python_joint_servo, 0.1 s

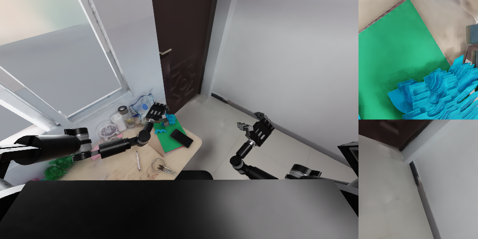R joints 106 -69 -126 -35 95 -93 -14, 533 -471 96, 64 18 -75, -21 98 6, 114, tips -112 -40 144, -162 -174 130, -136 -195 131, -109 -214 123. L joints -115 -69 -30 61 76 -44 62, 604 111 36, -5 -11 -99, 92 37 -9, 78, tips -107 49 141, -141 152 133, -113 168 130, -81 178 126. Torso joints 13. Base. Camera 43 -1 819, 59 1 -81, 0 -100 -1
right.servo_j([1.844, -1.204, -2.191, -0.605, 1.655, -1.621, -0.250])
right.gripper.move(0.114)
right.move_thumb(-0.112, -0.040, 0.144)
right.move_index(-0.162, -0.174, 0.130)
right.move_middle(-0.136, -0.195, 0.131)
right.move_ring(-0.109, -0.214, 0.123)
left.servo_j([-2.009, -1.202, -0.526, 1.065, 1.330, -0.776, 1.087])
left.gripper.move(0.078)
left.move_thumb(-0.107, 0.049, 0.141)
left.move_index(-0.141, 0.152, 0.133)
left.move_middle(-0.113, 0.168, 0.130)
left.move_ring(-0.081, 0.178, 0.126)
torso.move(0.013)
base.move(0.000, 0.000, 0.000)

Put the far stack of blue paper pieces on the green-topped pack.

left.servo_j([-2.009, -1.234, -0.520, 0.988, 1.394, -0.775, 1.017])
left.gripper.move(0.077)
left.move_thumb(-0.106, 0.049, 0.141)
left.move_index(-0.141, 0.151, 0.132)
left.move_middle(-0.113, 0.168, 0.129)
left.move_ring(-0.082, 0.179, 0.126)
